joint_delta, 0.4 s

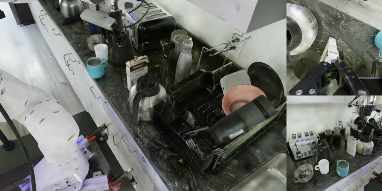R joints 13 -27 18 -138 10 112 0, 346 232 260, 1 2 -100, -41 91 2, 40. Camera 21 -498 775, 38 59 -71, 85 -53 0

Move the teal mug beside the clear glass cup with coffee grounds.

R527544553533506513545500
